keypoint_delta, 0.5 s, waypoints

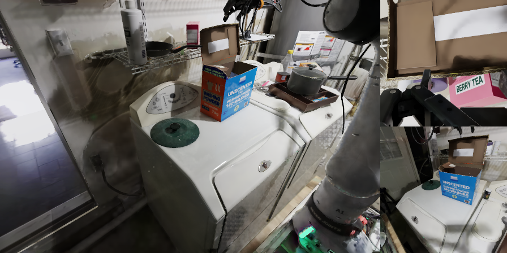R 200 92 1028, -31 78 54, -87 0 -50, 76. Camera 562, 1 58 81, 100 -1 0

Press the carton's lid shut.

R435517552497496502503496510
